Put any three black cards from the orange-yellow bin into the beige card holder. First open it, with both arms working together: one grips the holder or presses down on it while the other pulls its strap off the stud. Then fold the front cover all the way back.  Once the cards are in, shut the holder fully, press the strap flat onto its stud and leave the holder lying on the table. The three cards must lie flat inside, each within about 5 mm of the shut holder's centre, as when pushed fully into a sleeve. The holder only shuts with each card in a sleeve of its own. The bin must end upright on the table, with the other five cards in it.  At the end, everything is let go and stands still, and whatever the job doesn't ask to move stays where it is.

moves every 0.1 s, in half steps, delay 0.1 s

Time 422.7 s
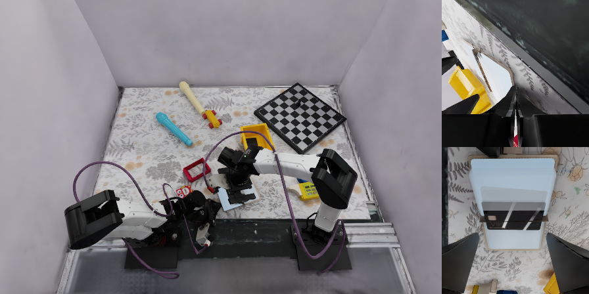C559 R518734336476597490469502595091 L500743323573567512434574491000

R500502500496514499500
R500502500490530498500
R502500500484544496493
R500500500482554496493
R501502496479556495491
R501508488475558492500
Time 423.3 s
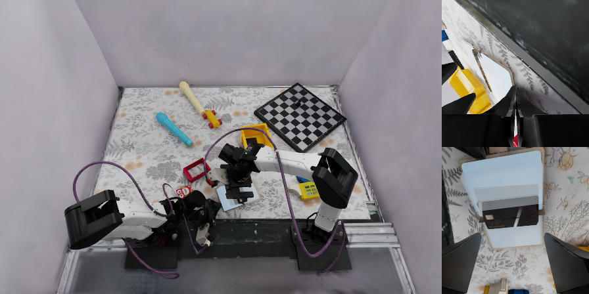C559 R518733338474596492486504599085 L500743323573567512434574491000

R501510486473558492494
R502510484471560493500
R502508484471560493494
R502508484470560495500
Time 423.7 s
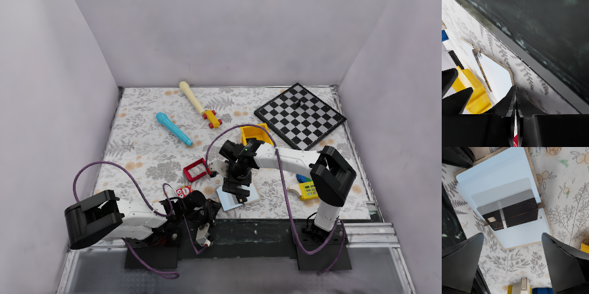C559 R519733338474596491512512599078 L500743323573567512434574491000

R497506485470558495493
R497506485470558495495
R495506485471558493493
R495508485473560494500
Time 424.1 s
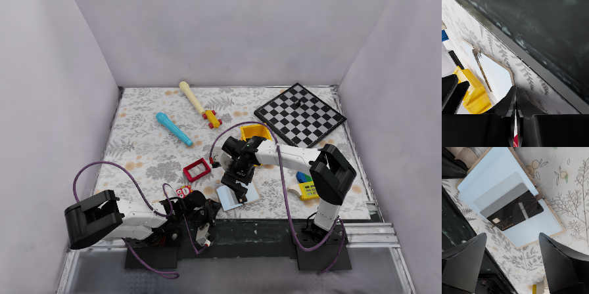C559 R519732338473596490537520591070 L500743323573567512434574491000

R495508485473560494494
R495508485472560496500
R497510487470560495494
R497510487470560495500
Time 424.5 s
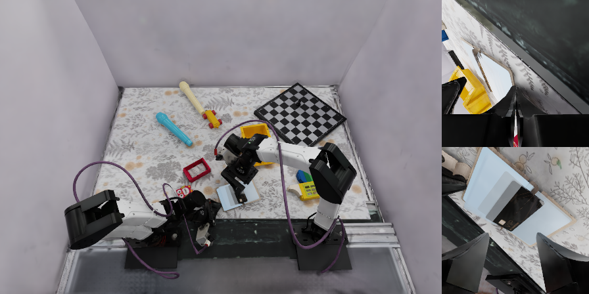C559 R519732338472595489560527576064 L500743323573567512434574491000

R497512485470558495493
R498514483470558495495
R500520482472552496495
R504526482477544495500
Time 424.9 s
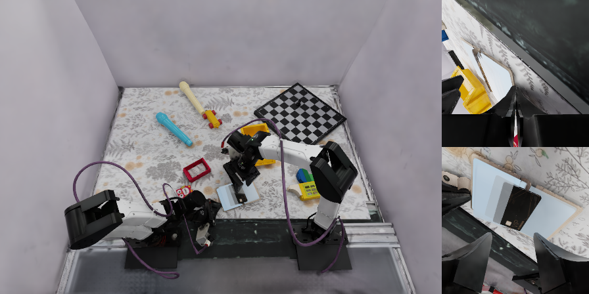C559 R519731339470595488577532555056 L500743323573567512434574491000

R502530484482530496500
R499530485486520499500
R499532487490512500500
R501536488490508500500
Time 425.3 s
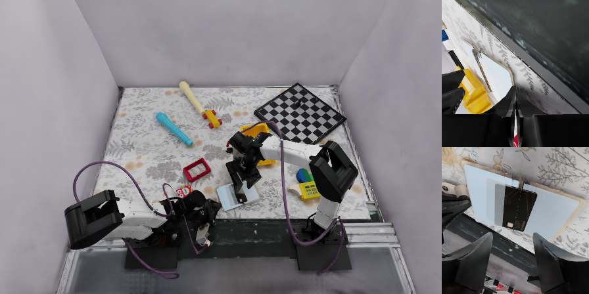C559 R519733338469594488585533542055 L500743323573567512434574491000

R500534490490506500500
R500530490490504500500
R501526488490504498500
R503524486490504498500
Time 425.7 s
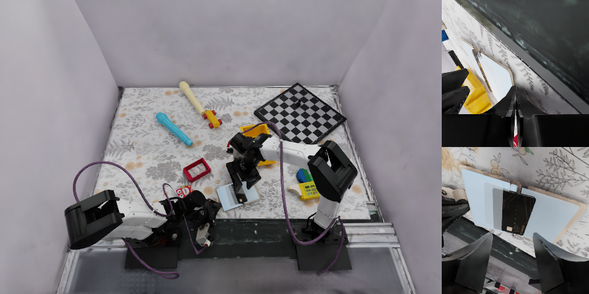C559 R519735339468594488585534541055 L500743323573567512434574491000

R504522484490504498500
R504522484490504498500
R503520486492502498500
R500512492
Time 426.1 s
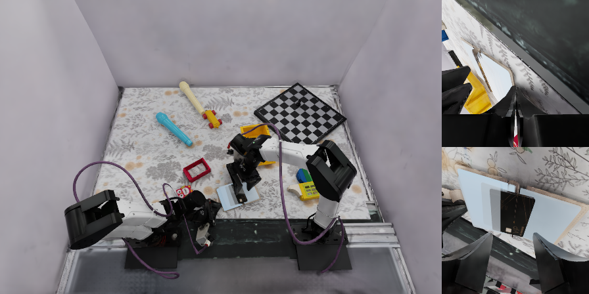C559 R520736338469594486586534539055 L500743323573567512434574491000

R499504496
hold
hold
hold
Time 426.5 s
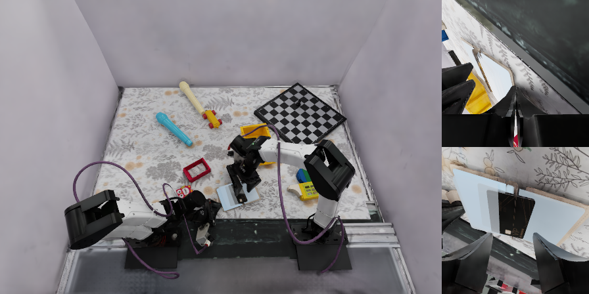C559 R520738337469594485586535538055 L500743323573567512434574491000

hold
R498502500501500496500
R494506499501500494500
R492510498504500491505
R490514500505500489505
R489510502506500491500
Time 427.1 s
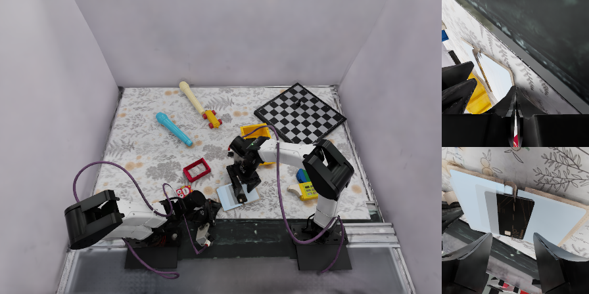C559 R520739336470594484587534537057 L500743323573567512434574491000

R488506506508500494500
R487500511509500498500
R486500509509500498500
R484500509507498497500
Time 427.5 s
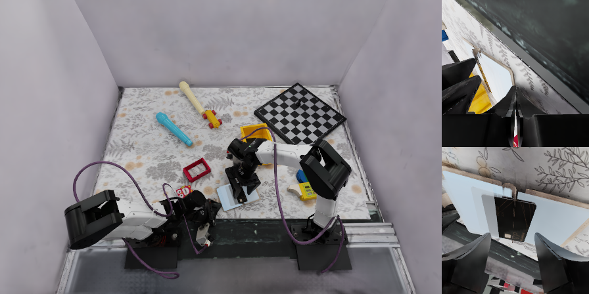C559 R519740335473595484588531537059 L500743323573567512434574491000

R480500508506498499500
R476500507506498499500
R472500506506498501500
R470500505506498501500
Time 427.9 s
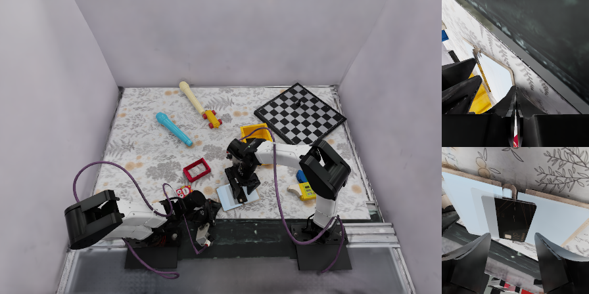C559 R519740335474595485588530536059 L500743323573567512434574491000

R469500503506498501500
R467498503506498501500
R466498505505498503500
R466498505505498503500
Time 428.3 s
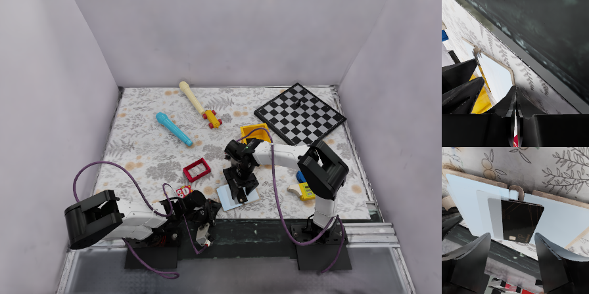C559 R517740335475596485588529537060 L500743323573567512434574491000

R468498505505498503500
R468498505505498503500
R470498505505498503500
R474498506505498503500
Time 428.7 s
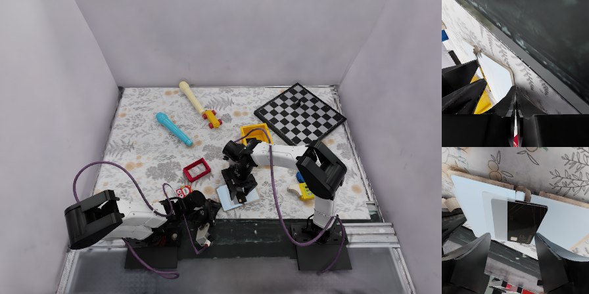C559 R516741334475596485589529537060 L500743323573567512434574491000

R476498507505498505500
R476498507505498505500
R476498507505498505500
R478498507505498505500
R484498509505498503500
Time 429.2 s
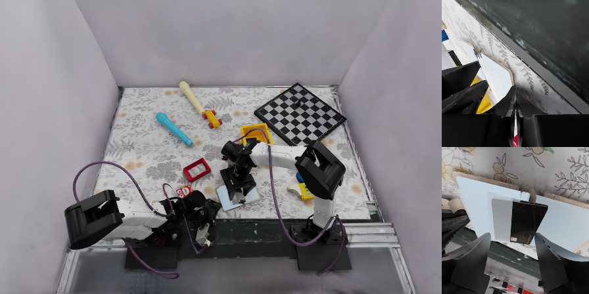C559 R515741334475596485588529537060 L500743323573567512434574491000

R490498508
R494498507
R499498506
R501498506
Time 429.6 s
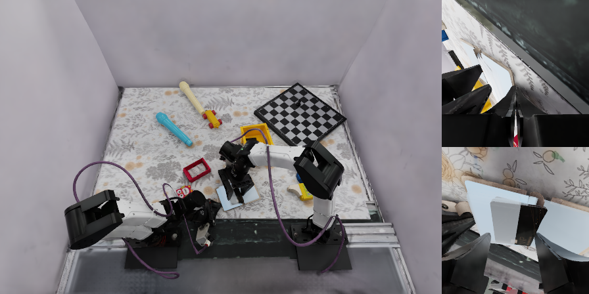C559 R513741334474596486588529538060 L500743323573567512434574491000

R501498506
R501498504
R501498504
R504498501
R504498501
R504498499
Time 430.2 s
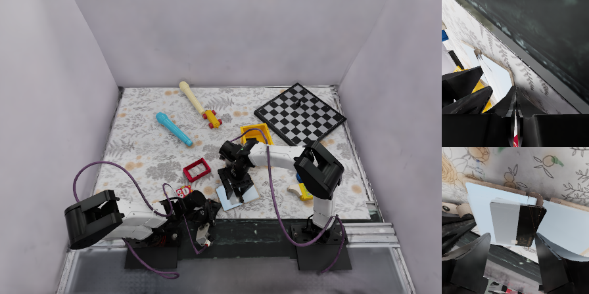C559 R512741335473596488588529538060 L500743323573567512434574491000

R504498499
R504498499
R504496499498500500500
R506494499
R506492499498500502500
R508490500497500503500
R508490500495500505500
R508490500494498507500
R511490498494498509500
R511490496494498509500
R510492494494498507500
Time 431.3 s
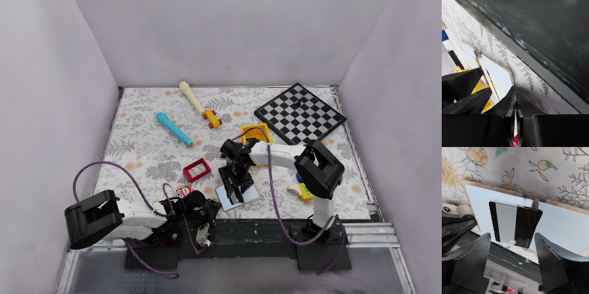C559 R513740336472595487587531538060 L500743323573567512434574491000

R510492490495496505500
R511492488495496503500
R511494488495498503500
R511494488
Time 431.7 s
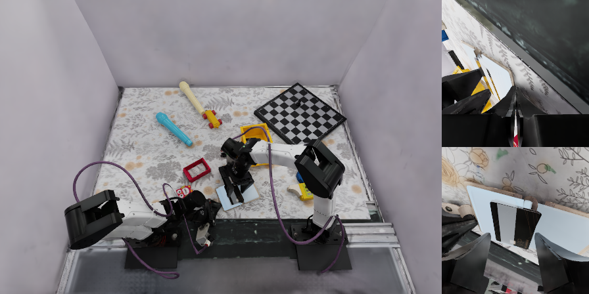C559 R513740337471595487587532538060 L500743323573567512434574491000

R511494488
R511494488
R509496490
R506498493
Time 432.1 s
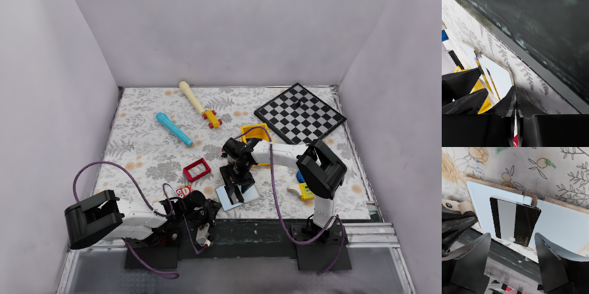C559 R514739336469594485586534538060 L500743323573567512434574491000

R505502495
R505502497
R502502498
hold
